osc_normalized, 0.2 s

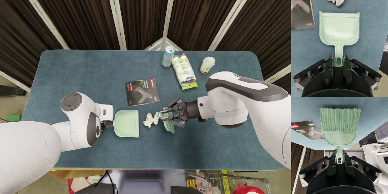R 415 -86 155, -8 86 -50, -100 -9 0, 21. L 388 203 52, 1 -9 -100, -99 -11 0, 29. Camera 228 -4 838, 37 1 -93, 4 -100 0

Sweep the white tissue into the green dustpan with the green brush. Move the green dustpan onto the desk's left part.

[0.036, 0.041, 0.029, 0.128, 0.022, 0.036, 1.00, 0.003, -0.008, -0.009, 0.003, -0.003, 0.017, 1.00]
